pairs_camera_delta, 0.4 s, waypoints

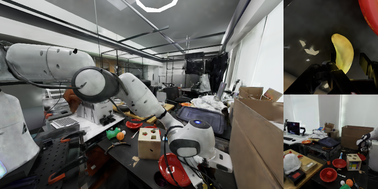R 316 435 429, 25 94 22, -11 -20 97, 46. Camera 532, -1 -98 -20

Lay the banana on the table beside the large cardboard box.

position x=-2 y=-41 z=-9 rotation rx=+0.2 ry=+0.0 rz=-0.1 grip=-1
